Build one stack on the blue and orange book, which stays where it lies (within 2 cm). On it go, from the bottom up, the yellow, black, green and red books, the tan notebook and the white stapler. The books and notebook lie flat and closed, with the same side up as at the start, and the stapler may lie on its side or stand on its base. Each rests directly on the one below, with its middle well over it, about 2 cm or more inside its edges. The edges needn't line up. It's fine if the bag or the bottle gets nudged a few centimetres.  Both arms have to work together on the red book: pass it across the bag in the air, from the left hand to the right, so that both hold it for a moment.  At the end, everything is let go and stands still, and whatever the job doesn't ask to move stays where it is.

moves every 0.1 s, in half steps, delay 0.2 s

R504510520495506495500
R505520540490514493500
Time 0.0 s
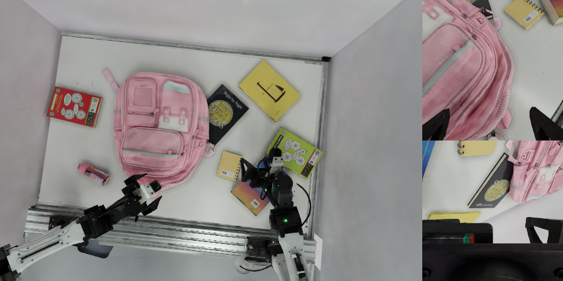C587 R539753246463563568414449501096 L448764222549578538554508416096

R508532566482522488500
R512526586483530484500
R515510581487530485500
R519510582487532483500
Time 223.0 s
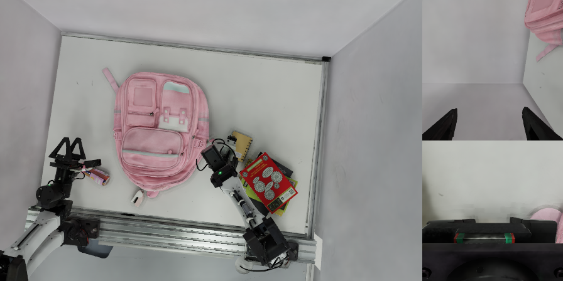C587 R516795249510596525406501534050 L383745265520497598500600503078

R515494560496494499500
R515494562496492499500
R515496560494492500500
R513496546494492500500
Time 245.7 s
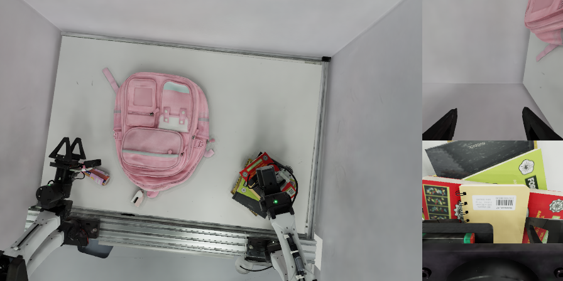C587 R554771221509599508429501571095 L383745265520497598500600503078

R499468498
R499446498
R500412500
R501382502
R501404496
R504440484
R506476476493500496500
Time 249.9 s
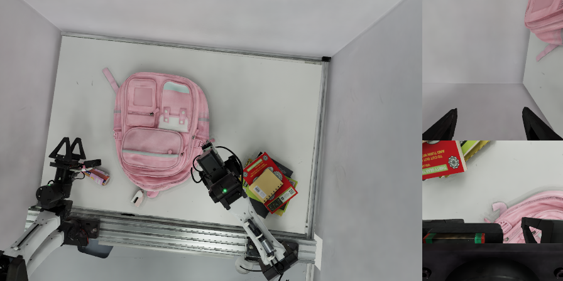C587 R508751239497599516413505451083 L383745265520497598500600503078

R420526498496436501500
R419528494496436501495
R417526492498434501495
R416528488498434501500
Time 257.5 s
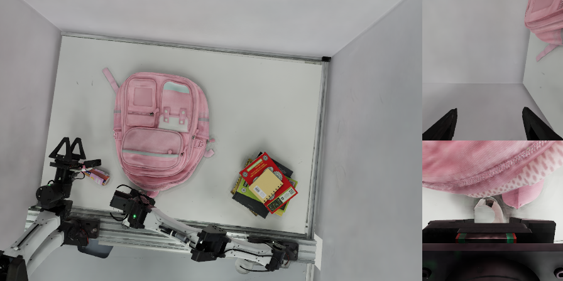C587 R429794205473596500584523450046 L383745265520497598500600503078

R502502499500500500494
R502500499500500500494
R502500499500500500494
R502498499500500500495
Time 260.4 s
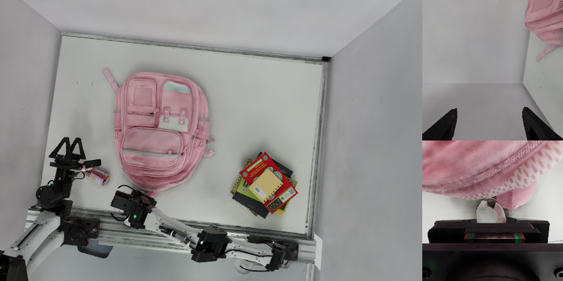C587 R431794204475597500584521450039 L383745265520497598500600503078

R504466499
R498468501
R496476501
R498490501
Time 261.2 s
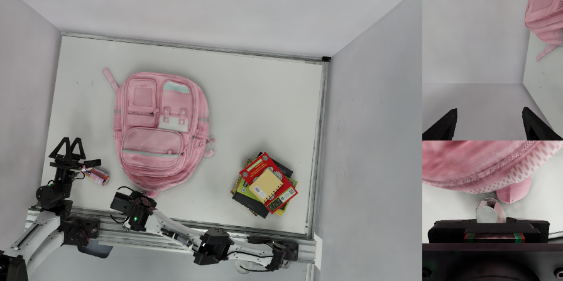C587 R432790204474597500584522450039 L383745265520497598500600503078

R498504501
R498504501
R498504501
R498504501
R498504501
R498504501
R503492495
R506482490
R514464482
R522448475501498502500
R536424473
R539408470
R548400472
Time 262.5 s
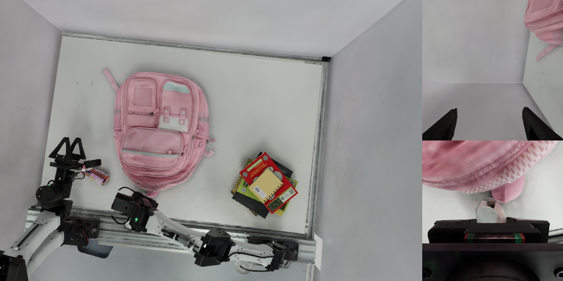C587 R435786203476597500584521450039 L383745265520497598500600503078

R563404474
R590416481497504497500
R608424492497510497500
R612440500497512497500
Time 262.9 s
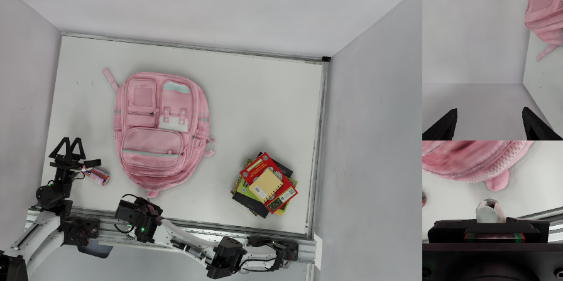C587 R441773200472596501583525451039 L383745265520497598500600503078

R609452511497516497500
R596460515498516499500
R591472514497516497500
R594478511497516497500
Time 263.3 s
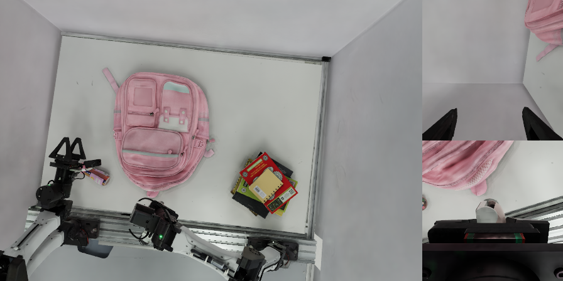C587 R458760200472596503580525446039 L383745265520497598500600503078

R594480511497518497500
R597480512497520497500
R595480513497520497500
R597486512496522495500
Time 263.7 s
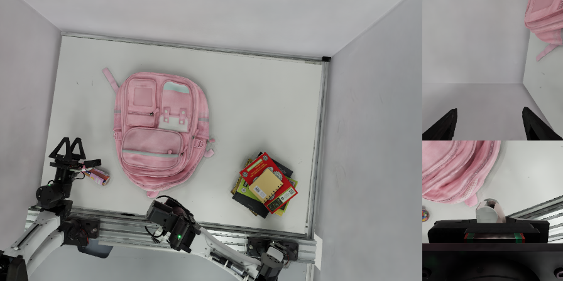C587 R469756203472596505577525441039 L383745265520497598500600503078

R599494514495524495500
R601498513495526495500
R601502513495526495500
R599504512495528495500
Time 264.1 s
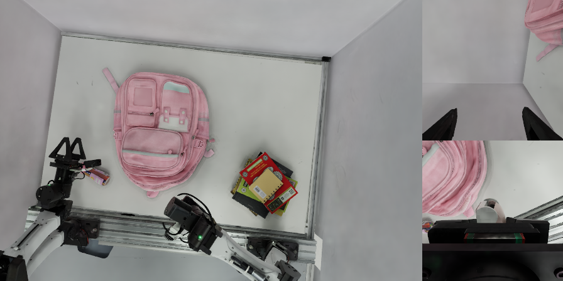C587 R485751206472596509569526433039 L383745265520497598500600503078

R599506512495530495500
R596510510495530495500
R599512512493532496500
R599516512493532496500
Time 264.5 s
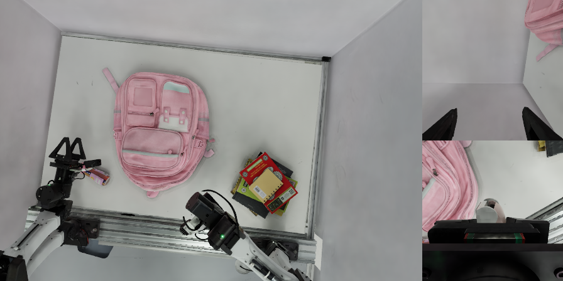C587 R499749209473595513559527424039 L383745265520497598500600503078

R597518512492532494500
R594520511492532494500
R594520509493532496500
R591522507493530496500
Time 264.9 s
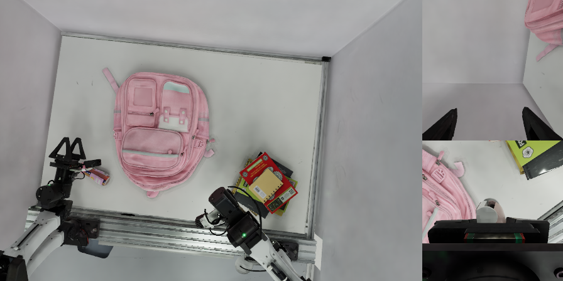C587 R514748213475595517545527415039 L383745265520497598500600503078

R591522507493530496500
R590522508491530496500
R581524506491526496500
R582528504491526498500
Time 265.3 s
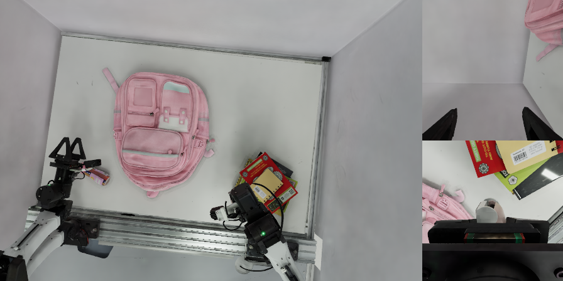C587 R528748216479595522529527408039 L383745265520497598500600503078

R582528504491528498500
R562526499492520500500
R557526503492520500500
R550530500492518500500
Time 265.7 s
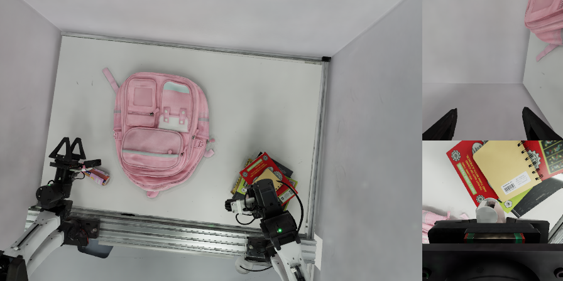C587 R539750219483596524515527405039 L383745265520497598500600503078

R542530501492516500500
R538532502494514500500
R528532503496512501500
R528534504496512501500
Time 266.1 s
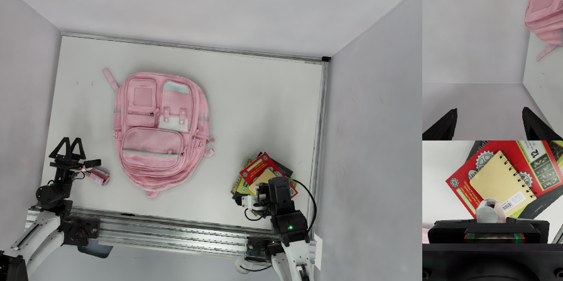C587 R547751220486596524504525403039 L383745265520497598500600503078

R523530506498508501500
R512530507
R504532505
R501534504
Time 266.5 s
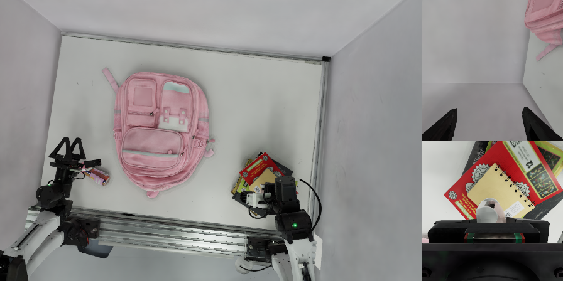C587 R552754220488596524498524403039 L383745265520497598500600503078

R501534504499500502500
R501532504
R501532504
R501526502
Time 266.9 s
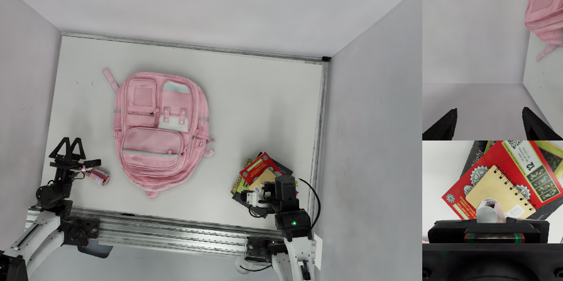C587 R552757220488596524497524403039 L383745265520497598500600503078

R499520502
R499516502
R498514501
R498516501
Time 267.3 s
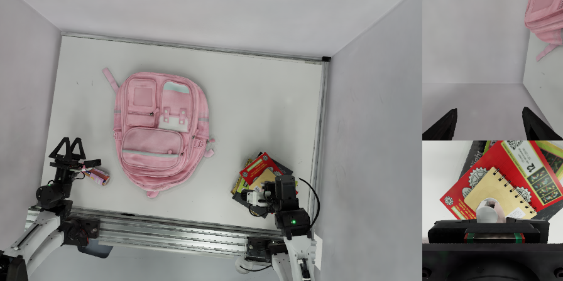C587 R552758220488596524497524403039 L383745265520497598500600503078

R498516499
R500514500
R500510500
R501506502
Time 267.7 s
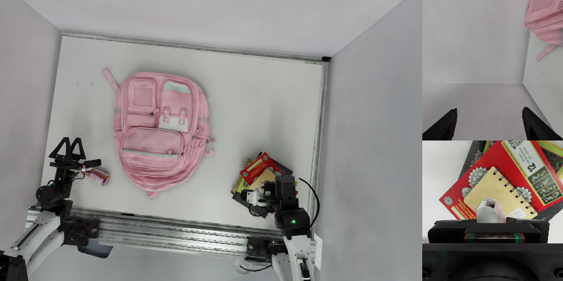C587 R552759220487596524497524403039 L383745265520497598500600503078

R498504501
hold
hold
hold
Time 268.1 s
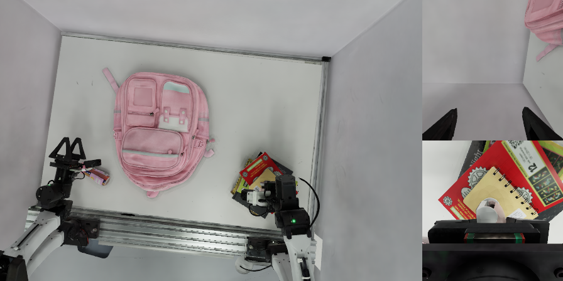C587 R552760221487596524497524403039 L383745265520497598500600503078

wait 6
R504510499
R506520498
R506522498
R505520503
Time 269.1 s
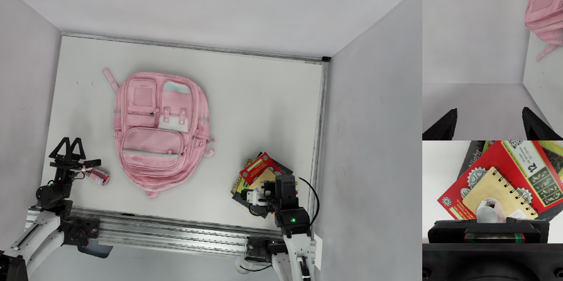C587 R552761220487596523497523403039 L383745265520497598500600503078

R504516507
R505516509
R504518507
R504516507
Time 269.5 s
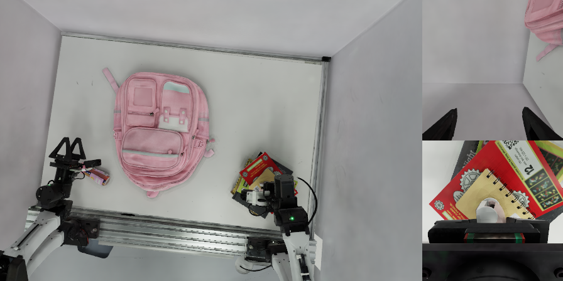C587 R552764219487597522497522402039 L383745265520497598500600503078

R504510507
R502508508
R503506510
R504506507
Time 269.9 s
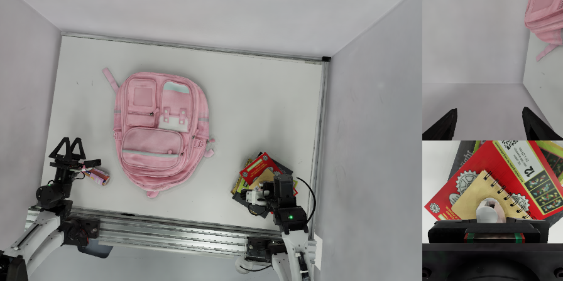C587 R553767219487597522497522403039 L383745265520497598500600503078

R504504505
R504502505
R504500505
R504500505
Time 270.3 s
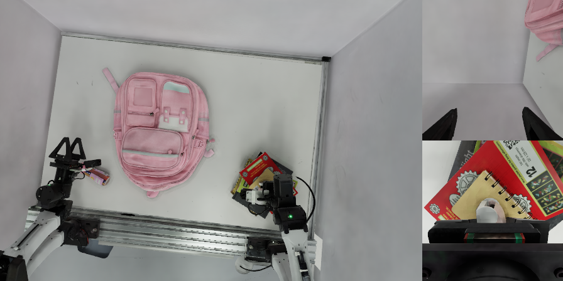C587 R553768220487597523497522403039 L383745265520497598500600503078

R503500503
R503500503
hold
hold
hold
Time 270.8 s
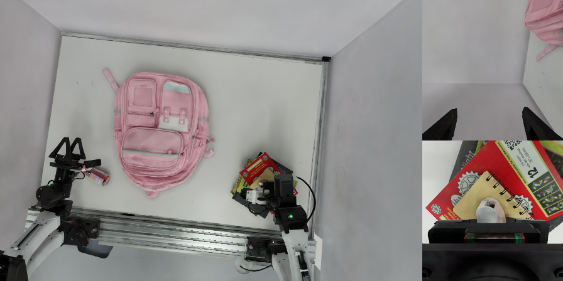C587 R553768220487596523497523403039 L383745265520497598500600503078

hold
hold
R500500500500500500514
R500498500500500500510
R501496498500500500516
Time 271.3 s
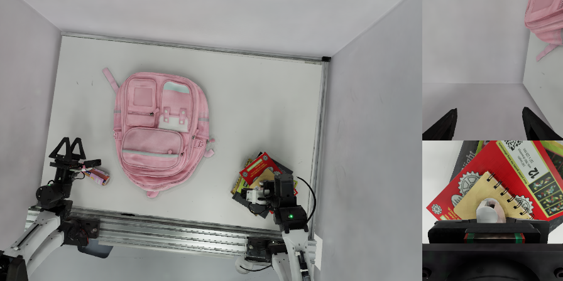C587 R553768220487596524497524403042 L383745265520497598500600503078

R500496492496500499508
R501490489496500499508
R501484483494500500500
R506464477494500500500
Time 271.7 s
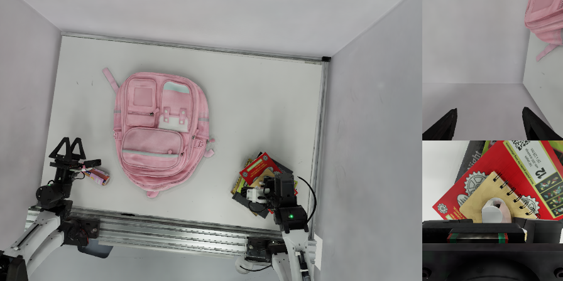C587 R553767222486595526497526404058 L383745265520497598500600503078

R507446473494500500500
R511416472496500499505
R509392473502500499505
R523402500502504499500
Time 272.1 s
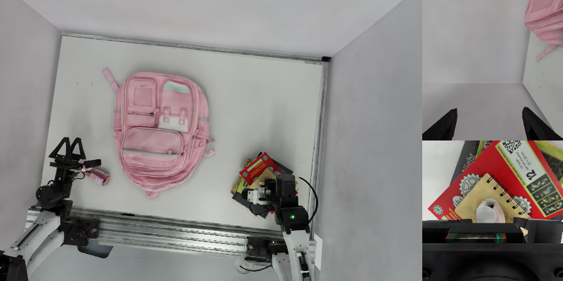C587 R554764220487597523497522403061 L383745265520497598500600503078

R534426524498510501500
R537454535496512501500
R537474550492512500500
R537478556494510502500
